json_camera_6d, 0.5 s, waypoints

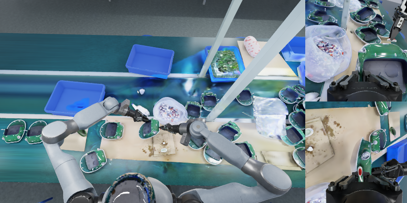R 54 177 1064, -64 9 76, -69 -51 -52, 11. L -31 138 1153, 79 40 47, 0 76 -65, 14. Camera 1233, 1 -47 -88
{"right": {"position": [0.054, 0.177, 1.064], "rotation": [-0.339, 0.858, -0.387, -0.687, -0.506, -0.521], "gripper": 0.011}, "left": {"position": [-0.031, 0.138, 1.153], "rotation": [0.614, -0.508, -0.604, -0.004, 0.763, -0.646], "gripper": 0.014}}

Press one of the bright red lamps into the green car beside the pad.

{"right": {"position": [0.046, 0.182, 1.069], "rotation": [-0.336, 0.858, -0.388, -0.688, -0.505, -0.521], "gripper": 0.007}, "left": {"position": [-0.032, 0.137, 1.153], "rotation": [0.615, -0.508, -0.603, -0.003, 0.763, -0.646], "gripper": 0.000}}
